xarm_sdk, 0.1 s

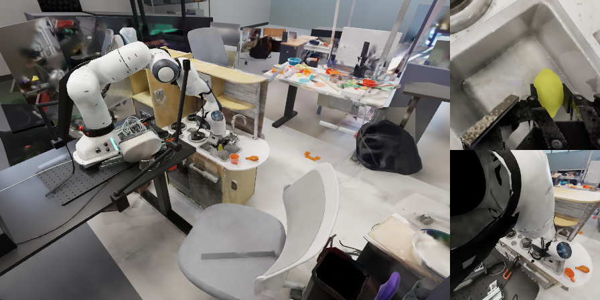R 599 -209 -17, 33 26 -91, 82 -55 14, 34. Camera -317 -1081 903, 60 54 -60, 67 -74 1
arm.set_servo_cartesian([598.8, -208.9, -17.2, 171.5, -23.3, 59.4])
arm.set_gripper_position(333)

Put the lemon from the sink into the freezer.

arm.set_servo_cartesian([594.2, -207.7, 25.5, 168.7, -18.9, 62.8])
arm.set_gripper_position(0)
